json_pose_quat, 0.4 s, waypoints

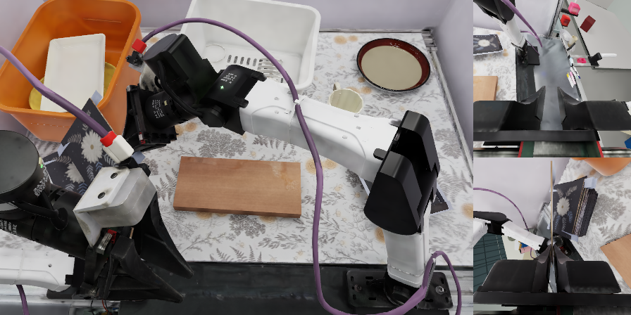R 190 219 248, 0 85 -52, 46 -46 -76, 3. L -51 79 373, -27 -92 -27, -93 18 33, 26. Camera -118 8 775, 48 2 -88, 3 -100 -1
{"right": {"position": [0.190, 0.219, 0.248], "rotation": [0.476, -0.847, -0.203, -0.117], "gripper": 0.003}, "left": {"position": [-0.051, 0.079, 0.373], "rotation": [0.538, 0.581, -0.546, 0.274], "gripper": 0.026}}

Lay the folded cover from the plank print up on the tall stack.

{"right": {"position": [0.190, 0.273, 0.225], "rotation": [0.536, -0.829, -0.150, -0.056], "gripper": 0.000}, "left": {"rotation": [0.539, 0.580, -0.546, 0.275]}}
